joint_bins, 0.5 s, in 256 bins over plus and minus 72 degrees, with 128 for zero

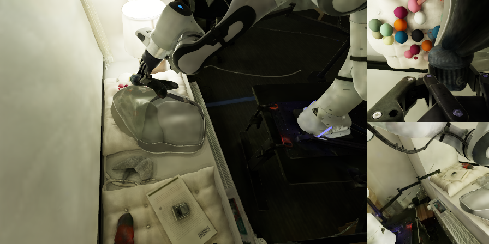R joints -21 34 10 -98 -4 164 -20, 789 -165 200, 53 -5 -85, -10 99 -12, 44. Camera 632 432 756, -3 -55 -84, -100 5 0

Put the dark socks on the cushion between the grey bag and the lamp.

128 128 128 128 128 128 127 12
